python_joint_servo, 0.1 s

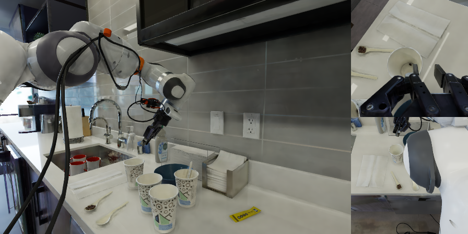R joints 8 36 -3 -69 31 84 65, 623 200 189, -38 46 -80, 86 50 -12, 29. Camera 127 -442 390, 73 67 -11, 67 -74 -2
arm.servo_j([0.136, 0.636, -0.054, -1.213, 0.543, 1.472, 1.140])
arm.gripper.move(0.029)

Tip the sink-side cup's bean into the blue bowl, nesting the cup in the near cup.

arm.servo_j([0.137, 0.625, -0.037, -1.324, 0.600, 1.536, 1.102])
